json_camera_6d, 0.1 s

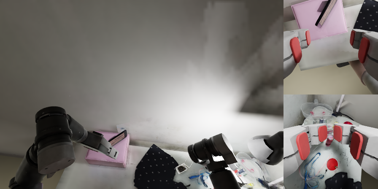R 483 403 678, 72 48 50, 20 55 -81, 17. L -182 275 658, 5 54 84, 93 28 -23, 106. Base. Camera 905, 1 -69 -72
{"right": {"position": [0.483, 0.403, 0.678], "rotation": [0.664, -0.685, -0.300, 0.200, 0.549, -0.812], "gripper": 0.017}, "left": {"position": [-0.182, 0.275, 0.658], "rotation": [0.358, -0.797, 0.486, 0.932, 0.276, -0.234], "gripper": 0.106}, "base": [0.000, 0.000, 0.000]}

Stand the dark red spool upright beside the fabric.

{"right": {"position": [0.468, 0.405, 0.679], "rotation": [0.650, -0.712, -0.265, 0.268, 0.541, -0.797], "gripper": 0.016}, "left": {"position": [-0.182, 0.275, 0.658], "rotation": [0.359, -0.797, 0.485, 0.932, 0.276, -0.236], "gripper": 0.105}, "base": [0.000, 0.000, -0.001]}
